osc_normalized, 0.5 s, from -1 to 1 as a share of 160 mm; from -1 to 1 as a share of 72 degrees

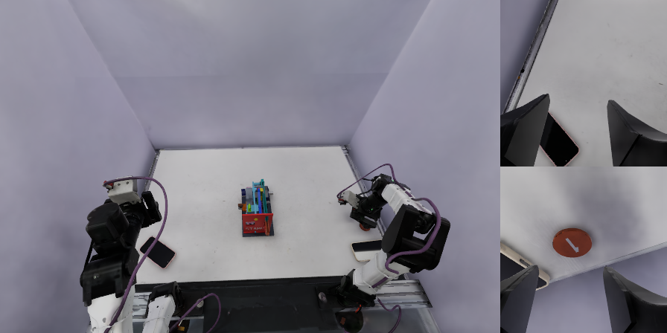R 271 -477 59, 4 2 -100, 87 -49 2, 64. L 239 358 323, 91 20 -38, 21 -98 0, 60. Camera -55 41 878, 62 -2 -79, -4 -100 0

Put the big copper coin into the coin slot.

[0.006, 0.004, -0.001, 0.005, -0.001, -0.001, -0.35, -0.001, 0.000, 0.008, 0.000, -0.002, 0.000, -0.27]
